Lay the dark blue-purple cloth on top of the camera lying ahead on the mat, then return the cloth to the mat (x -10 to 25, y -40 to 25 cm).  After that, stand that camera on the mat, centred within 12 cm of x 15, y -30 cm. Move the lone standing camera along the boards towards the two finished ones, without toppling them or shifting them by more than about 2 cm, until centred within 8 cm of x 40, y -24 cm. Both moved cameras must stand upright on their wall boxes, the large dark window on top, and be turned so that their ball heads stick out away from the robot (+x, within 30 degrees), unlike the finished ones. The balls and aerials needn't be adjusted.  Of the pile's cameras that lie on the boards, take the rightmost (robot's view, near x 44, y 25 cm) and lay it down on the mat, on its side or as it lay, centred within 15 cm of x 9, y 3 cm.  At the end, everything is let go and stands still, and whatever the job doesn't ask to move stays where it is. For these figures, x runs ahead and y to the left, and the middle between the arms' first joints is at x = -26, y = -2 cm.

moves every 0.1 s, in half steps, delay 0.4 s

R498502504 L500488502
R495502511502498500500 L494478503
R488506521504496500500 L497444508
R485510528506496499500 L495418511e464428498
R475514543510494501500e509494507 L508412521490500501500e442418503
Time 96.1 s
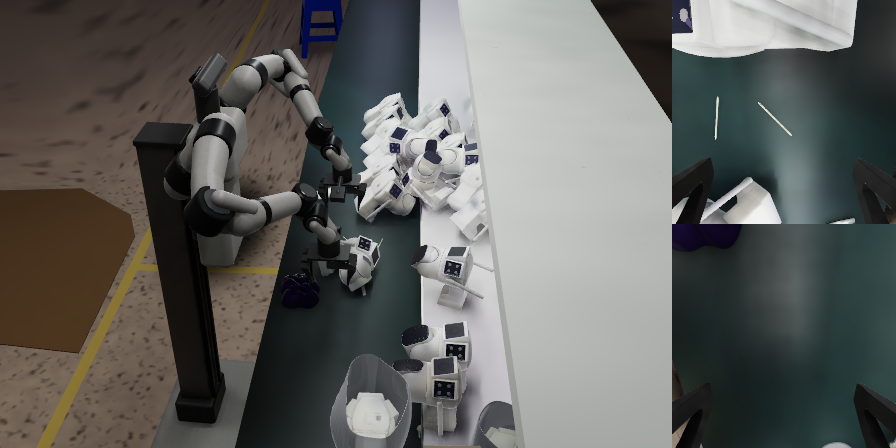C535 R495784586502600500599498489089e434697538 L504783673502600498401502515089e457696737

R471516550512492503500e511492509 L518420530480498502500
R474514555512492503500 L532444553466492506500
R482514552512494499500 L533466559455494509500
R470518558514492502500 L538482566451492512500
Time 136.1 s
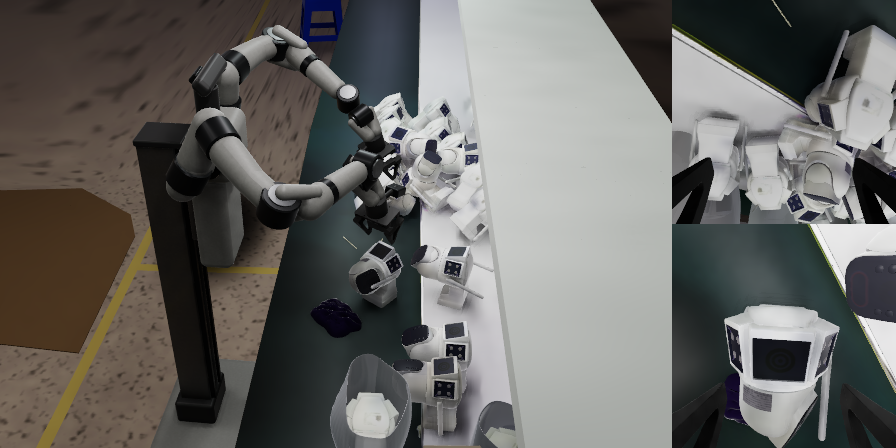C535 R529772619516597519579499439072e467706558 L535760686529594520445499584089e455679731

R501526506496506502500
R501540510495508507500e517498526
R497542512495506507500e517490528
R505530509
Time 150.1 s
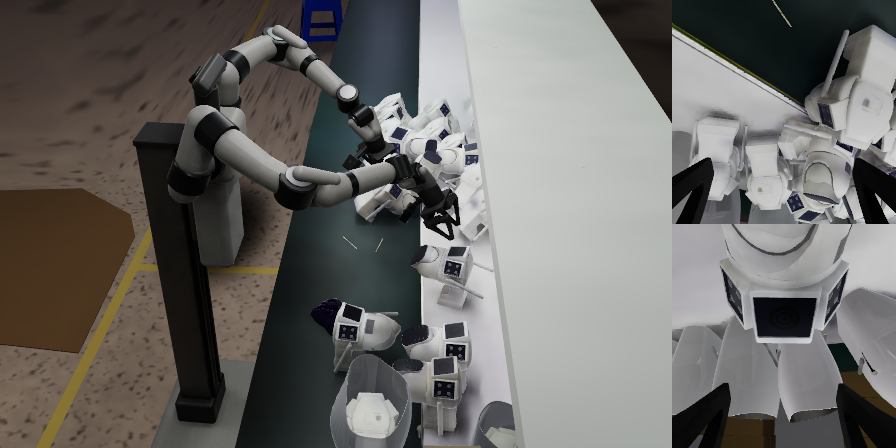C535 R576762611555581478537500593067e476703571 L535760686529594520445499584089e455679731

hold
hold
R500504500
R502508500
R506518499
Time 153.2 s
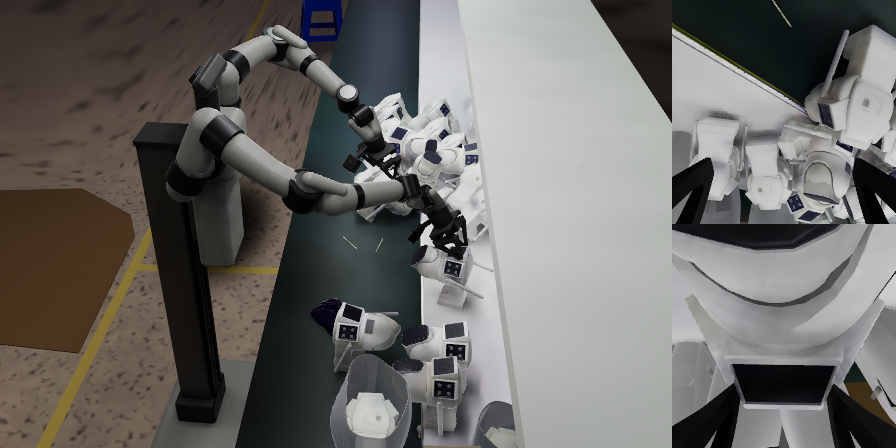C535 R583777608554581477539501592055e480711579 L535760686529594520445499584089e455679731

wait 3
R498492500
R500482500500496500490
R484474500500506500490
R468466500500516500490
R443468498502536500490
R427476498504550498490
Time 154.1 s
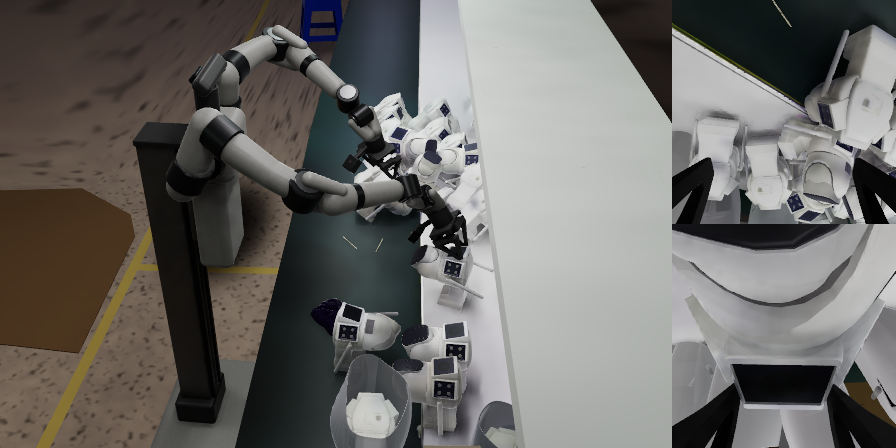C535 R582777609554581477538501592055e479711578 L535760686529594520445499584089e455679731

R415486498502554498490
R413492496502556500490
R413492496502556500490
R415492499502554500490
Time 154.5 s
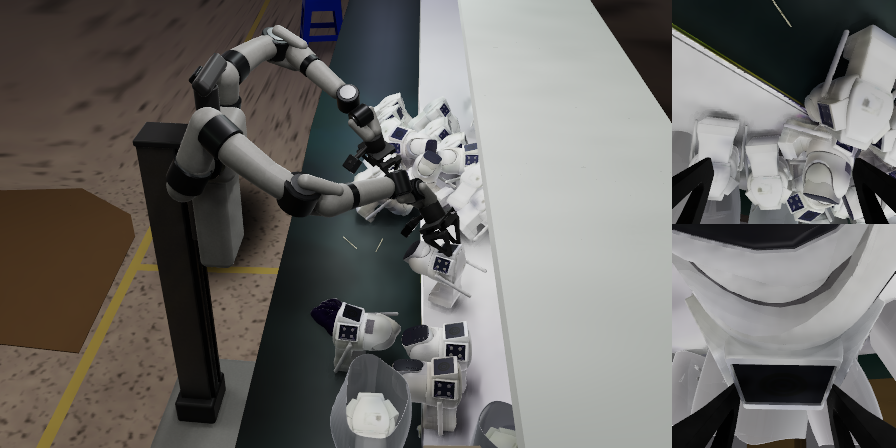C535 R572773607548580463559502581055e477710574 L535760686529594520445499584089e455679731

R416490501502554500490e507446529
R420484501500554496490e512404557
R437480509500546496490
R455486507499538494490
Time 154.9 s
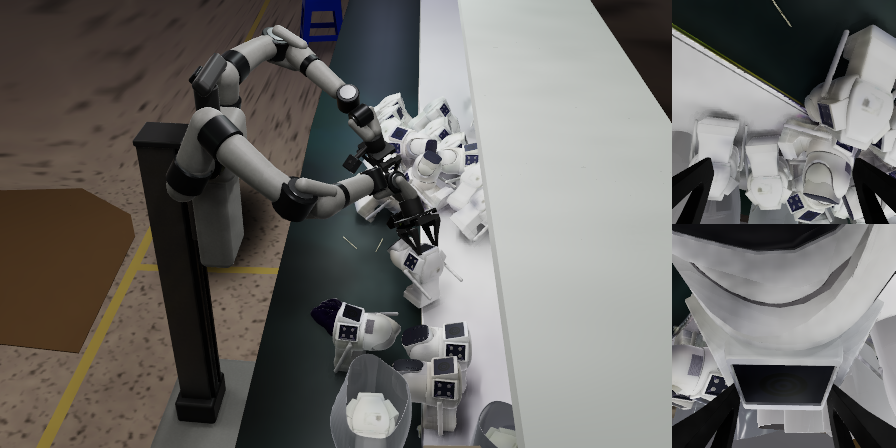C535 R554774605529580447587502550055e476708573 L535760686529594520445499584089e455679731

R472512503500524498490
R482536502500510502490
R492536501e505502524
R496526500e503490526
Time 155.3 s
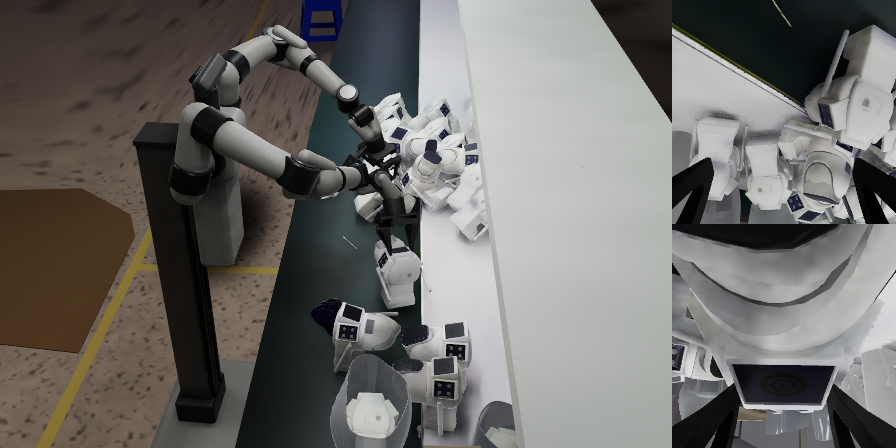C535 R540774605512579440598499518055e477700580 L535760686529594520445499584089e455679731

R503506506
R503500506
R500502502
R500504498e500484518
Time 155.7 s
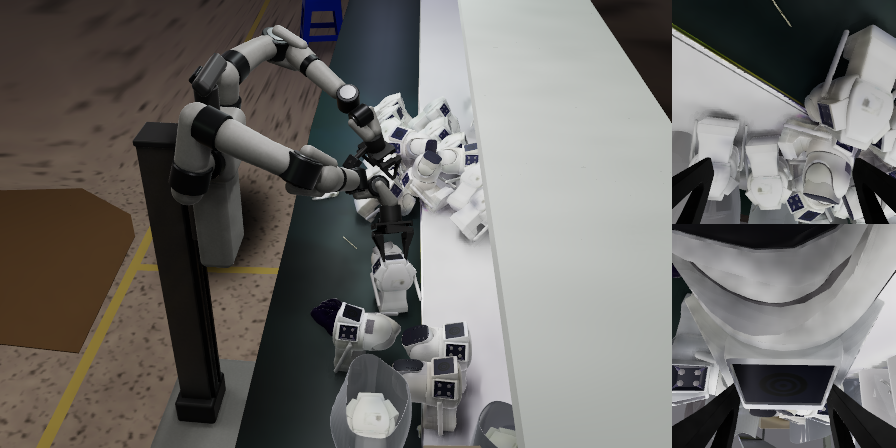C535 R537781604508579439599501514055e479700585 L535760686529594520445499584089e455679731

R498504498e500480522
R500496502
hold
hold
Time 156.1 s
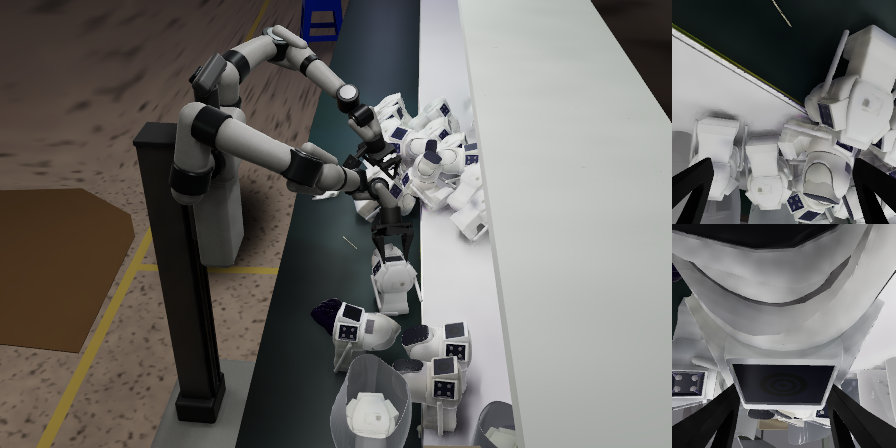C535 R538783605508579439599500514055e479699587 L535760686529594520445499584089e455679731

hold
Re499488510
Re499490510
R502498504
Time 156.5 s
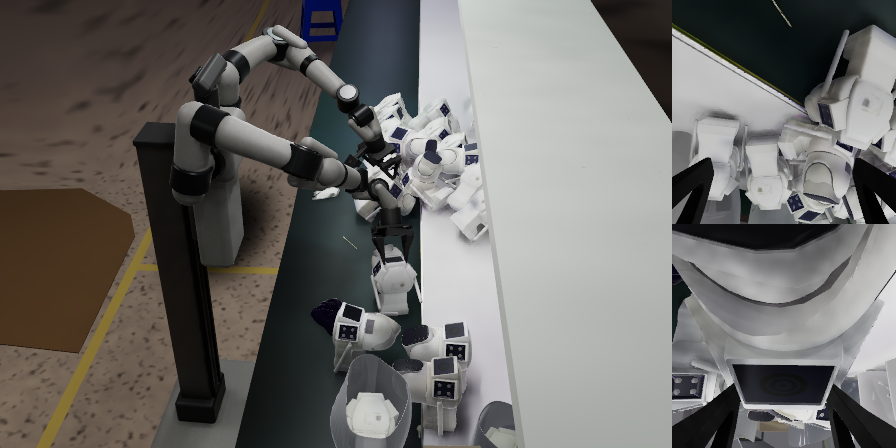C535 R538783605509579439599500514055e479697590 L535760686529594520445499584089e455679731

hold
hold
R500500500500500500514
R498500500500500500509
